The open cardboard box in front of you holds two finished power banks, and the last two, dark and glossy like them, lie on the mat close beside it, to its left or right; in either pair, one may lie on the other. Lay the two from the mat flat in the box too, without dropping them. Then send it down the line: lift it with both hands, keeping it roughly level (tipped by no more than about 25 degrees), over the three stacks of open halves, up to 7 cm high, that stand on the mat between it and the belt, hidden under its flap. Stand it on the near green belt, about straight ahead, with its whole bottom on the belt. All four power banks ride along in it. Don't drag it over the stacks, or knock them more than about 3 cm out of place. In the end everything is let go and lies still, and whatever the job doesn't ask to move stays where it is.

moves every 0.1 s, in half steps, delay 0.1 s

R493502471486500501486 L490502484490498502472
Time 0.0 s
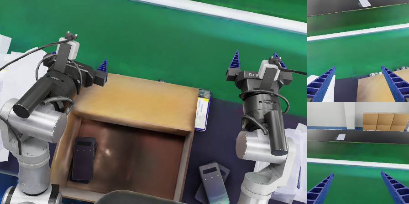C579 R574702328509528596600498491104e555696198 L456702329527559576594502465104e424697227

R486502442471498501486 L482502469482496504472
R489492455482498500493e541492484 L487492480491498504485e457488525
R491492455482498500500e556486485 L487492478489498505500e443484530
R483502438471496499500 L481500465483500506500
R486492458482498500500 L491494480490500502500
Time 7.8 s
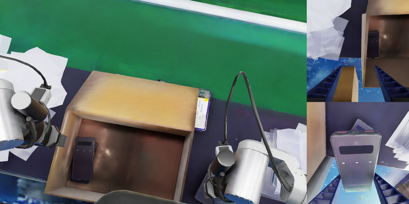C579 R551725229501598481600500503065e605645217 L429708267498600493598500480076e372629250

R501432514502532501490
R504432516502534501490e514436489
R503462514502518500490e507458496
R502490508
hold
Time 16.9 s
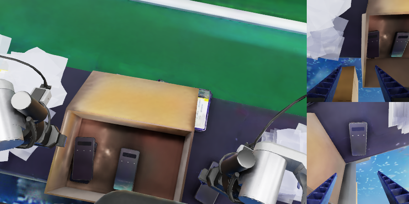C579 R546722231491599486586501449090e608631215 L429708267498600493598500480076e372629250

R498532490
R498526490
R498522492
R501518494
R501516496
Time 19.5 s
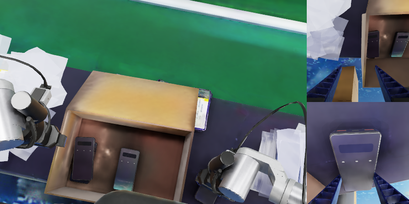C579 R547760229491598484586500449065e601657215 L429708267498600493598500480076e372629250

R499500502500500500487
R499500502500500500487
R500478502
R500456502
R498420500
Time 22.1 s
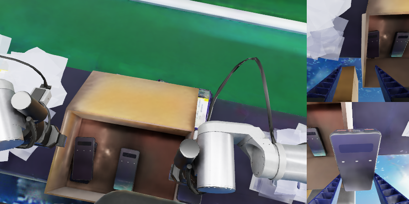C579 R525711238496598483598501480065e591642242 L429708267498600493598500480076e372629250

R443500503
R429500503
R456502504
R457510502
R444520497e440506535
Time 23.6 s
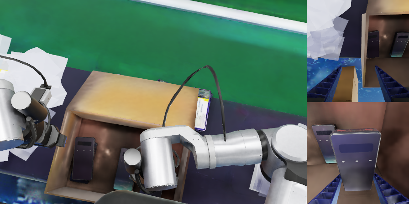C579 R500734237496599483598501480065e567654254 L429708267498600493598500480076e372629250

R503548493
R499560496
R503562493
R501548494e494534483
R501540496e494530483
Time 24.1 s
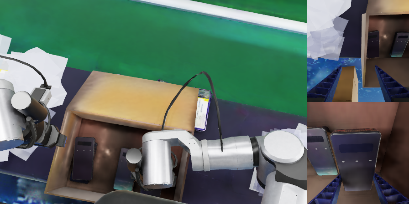C579 R500747237496598483598501480065e566661251 L429708267498600493598500480076e372629250

R499532494
R499526496
R501522496
R500518498
R499514496
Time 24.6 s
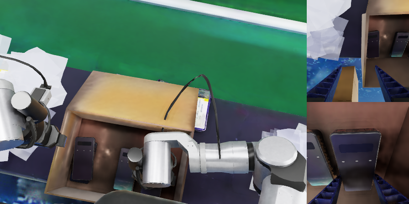C579 R500755237496598483598500480065e565666248 L429708267498600493598500480076e372629250

R499512496
R501514496
R500516498
R499512496
R499506496500500500514
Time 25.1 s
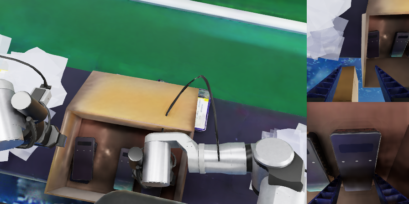C579 R500758237496598483598500480065e564667248 L429708267498600493598500480076e372629250

R499502496500500500512
R499502496500500500508
R499500496
R499500496
hold
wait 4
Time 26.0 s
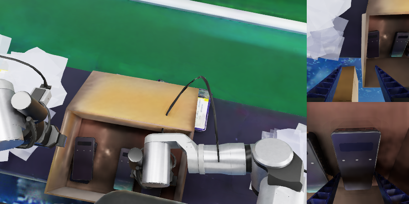C579 R500758237496598483598500479076e564667248 L429708267498600493598500480076e372630250

R500478498 L504506491
R500456498 L508512484
R499438506 L509514479
R499430506 L506514482
R497432507 L507512486
R498432509 L505512486
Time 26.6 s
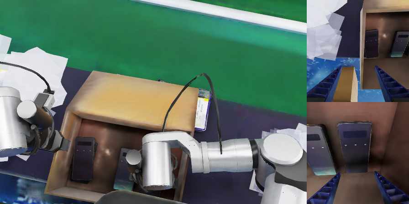C579 R500745235496598482598500479076e566662250 L430711264498600493598500481076e372632250

R500430508 L504512489e500500502
R500430508e504480509 L504514489e500498502
R500430510e502478510 L500512492
R499430513 L501512494
R500432516 L503514493502502500500
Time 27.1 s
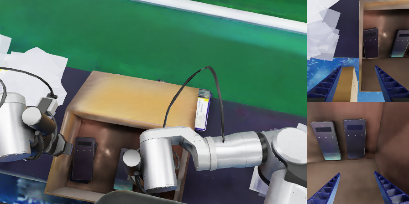C579 R500727236497598482598500480076e568655253 L431714262498600494598500480076e372634251

R510434518 L502514491
R519432520 L500514490
R519440520504500499500e519442510 L501514494
R539468517510500500500e536450496 L501514494500500498500
R562492518512500499500 L499514496
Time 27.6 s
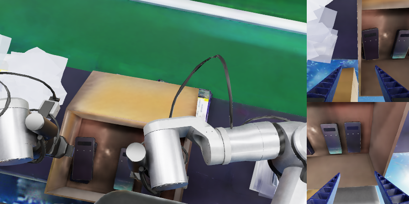C579 R505712239497599484598500479076e572645255 L432717261499600495598500480076e372636250

R567498513510498498500 L495514495502500501500
R558512511510500498500 L497514497
R549522507510500498500 L500514492
R541524500508500498500 L501512494
R527514500e523490482 L501508496500500498500
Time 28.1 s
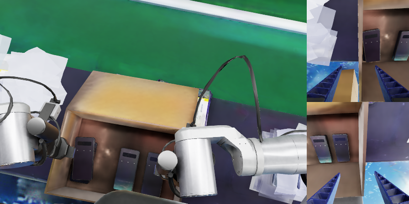C579 R520714242499600493598500480076e584641248 L431721261499600496598500480076e372638249

R512518497504500499500e509496494 L499508496
R502522500 L496506499
R499522496 L498506499
R500518498502500500500 L498506499502498501500
R500516500 L498506499
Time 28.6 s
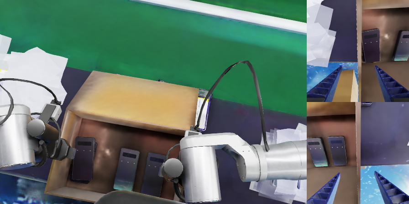C579 R522719242499600496598500480076e587642246 L431722261500600497598500480076e372638248

R500512498 L499504494
R500512500502500500500 L499504494
R500512502 L501504496
R500512498 L501504496
R500508500
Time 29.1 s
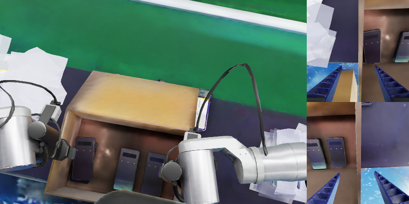C579 R522723241500600497598500480076e586644246 L431723261499600498598500480076e372639248

R500504502
hold
hold
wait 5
R504500499502500500474 L504500499500502500474
R506500501502500500474 L508500500500502500474
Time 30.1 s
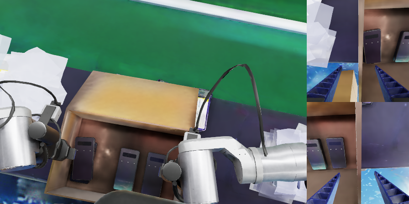C579 R522723242500600498598500480070e586644246 L431723260499600497598500480070e372639248

R506500499500500500460 L509498502500500500460
R502500500500500500460 L503498503500500500460
R501498498500500500462 L500500502500500500462
R501498498500500500481 L500500502502498500480
R500498500500500500492 L500500502501498498492
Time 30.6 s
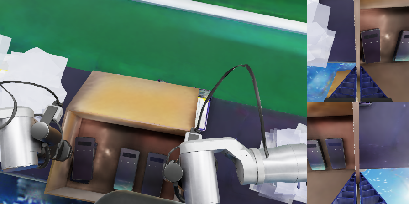C579 R523723242500600498598500480009e587644245 L432723260499600497598500479009e372641249

R500498500500500500492 L500500502500500498492
R500498498500500500492 L500500502500500500492
R500484498 L500484502
R500470500 L500470502
R499450506498500500492 L500448510500500502492
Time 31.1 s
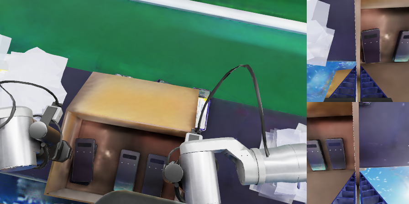C579 R523721241500600497598500479009e587642245 L432722259500600495598499480009e372639249

R499436506496500501492 L501434512500500502492
R500428510497498503492 L501426514500502500492
R501426512497498503492 L501422514500502500492
R501426514 L502422518
R500426516 L501422522
